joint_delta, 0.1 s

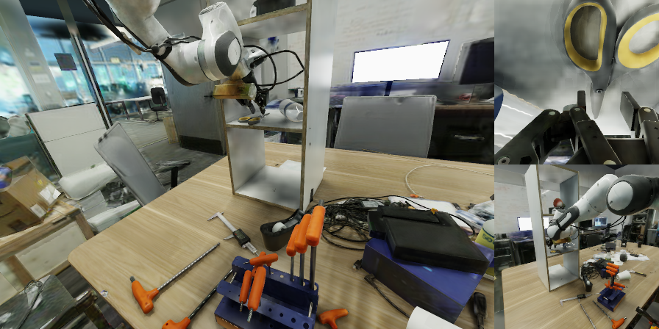R joints 14 40 -7 -82 -1 157 9, 852 121 347, 57 2 -82, -3 100 1, 36. Camera 204 -277 479, 73 53 -42, 55 -83 -8

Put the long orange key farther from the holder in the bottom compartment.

R518379491357492491500499
